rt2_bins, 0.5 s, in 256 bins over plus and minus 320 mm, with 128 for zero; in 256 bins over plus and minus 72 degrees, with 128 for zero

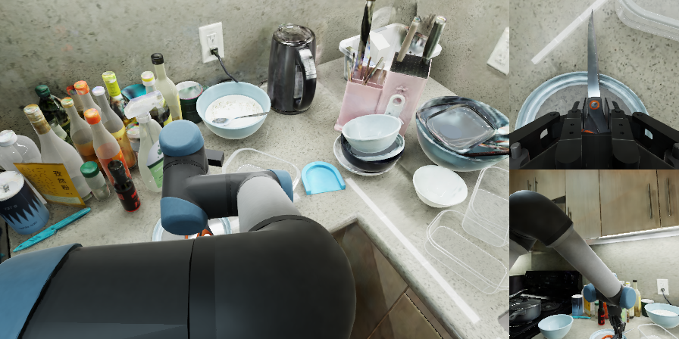R 644 -77 41, 11 -7 -99, -58 -82 0, 22. Camera 143 2 766, 60 -26 -76, -39 -92 0

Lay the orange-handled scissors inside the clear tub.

0 135 105 154 127 121 166 255
